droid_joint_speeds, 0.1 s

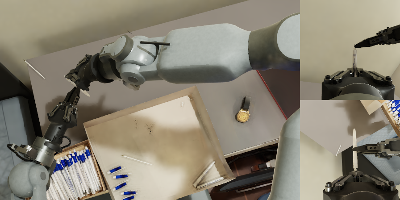R joints 44 61 -97 98 -68 18 -7, 540 86 275, 34 58 -74, -80 59 9, 3. L joints 67 -70 -22 -95 -40 12 28, 520 73 222, 76 -65 -4, -54 -67 50, 9. Camera 152 -24 1248, 25 -8 -96, -32 -95 0

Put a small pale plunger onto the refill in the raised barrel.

[0.00, 0.00, 0.00, 0.00, 0.00, 0.00, 0.00, 0.80, 0.00, 0.00, 0.00, 0.00, 0.00, 0.00, 0.00, 1.00]
